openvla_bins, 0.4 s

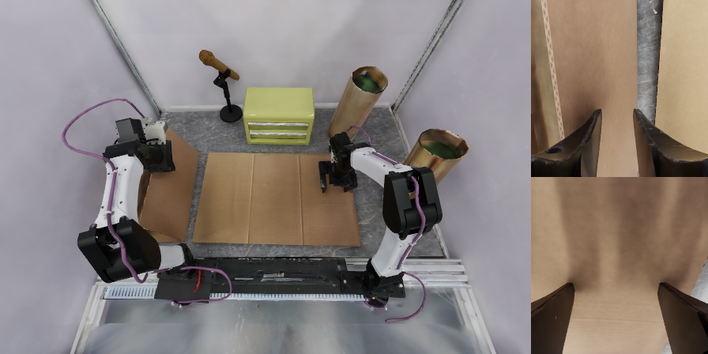R 267 44 921, 2 33 94, 100 -1 -2, 79. L -336 -36 815, 5 -7 100, 100 0 -5, 28. Camera 853, -3 -49 -87

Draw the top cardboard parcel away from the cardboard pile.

128 128 128 128 128 128 241 143 120 112 128 128 127 85
